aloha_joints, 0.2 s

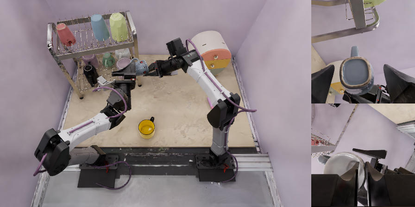R joints 31 113 119 -57 -36 107, 358 55 303, 13 76 -64, -85 -24 -46, 11. L joints -42 70 41 40 -47 -72, 355 122 337, 99 9 13, -11 -17 98, 88. Camera -169 15 954, 49 -1 -87, 0 -100 1
[-0.726, 1.215, 0.719, 0.697, -0.816, -1.265, 0.99, 0.536, 1.968, 2.078, -1.003, -0.625, 1.863, 0.12]

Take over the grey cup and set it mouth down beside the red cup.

[-0.724, 1.220, 0.721, 0.681, -0.792, -1.289, 1.00, 0.536, 1.968, 2.078, -1.003, -0.625, 1.863, 0.00]
